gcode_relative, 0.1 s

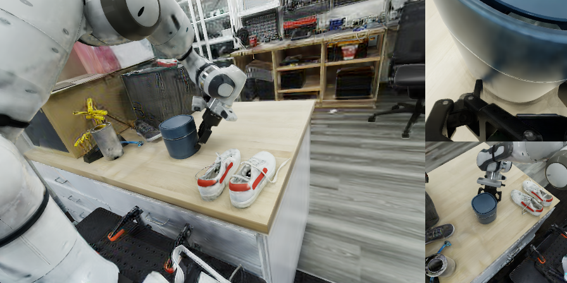R 582 103 21, -38 56 -74, 84 54 -3, 87. Camera -21 -418 431, 72 52 -47, 48 -85 -21

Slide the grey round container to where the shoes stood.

G91 G1 X-5.1 Y10.7 Z0.2 A0.0 B0.0 C0.7 S87.6
